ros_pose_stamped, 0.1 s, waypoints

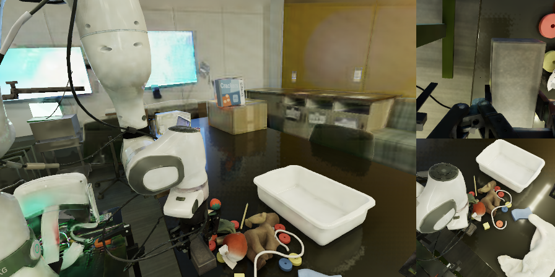R 382 -1 97, 0 1 -100, 100 8 0, 51. Camera 261 -432 555, 36 88 -30, 92 -40 -7
pose: {position: {x: 0.3821, y: -0.0011, z: 0.0969}, orientation: {x: -0.679, y: -0.734, z: -0.003, w: 0.001}}
gripper: {position: 0.0506}

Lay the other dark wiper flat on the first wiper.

pose: {position: {x: 0.3972, y: 0.0376, z: 0.0968}, orientation: {x: -0.653, y: -0.758, z: 0.001, w: 0.000}}
gripper: {position: 0.0107}
